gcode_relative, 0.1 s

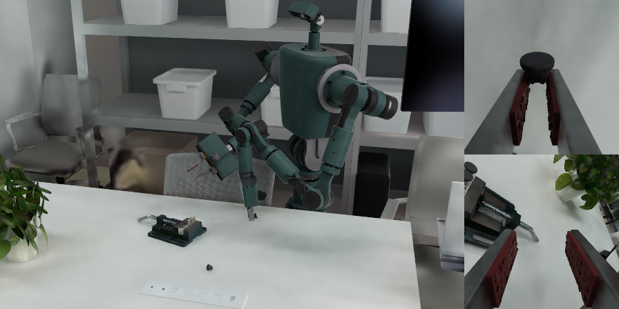R 475 74 171, 89 20 -42, 46 -51 73, 32. L 339 258 74, -11 1 -99, 26 97 -1, 11. Camera 947 1738 870, -32 -88 -34, -94 34 0

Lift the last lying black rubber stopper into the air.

T1 G91 G1 X0.7 Y0.9 Z0.7 A-0.1 B-0.2 C0.3 S31.0
T2 G91 G1 X4.5 Y-0.9 Z1.5 A-0.8 B0.7 C0.8 S4.1
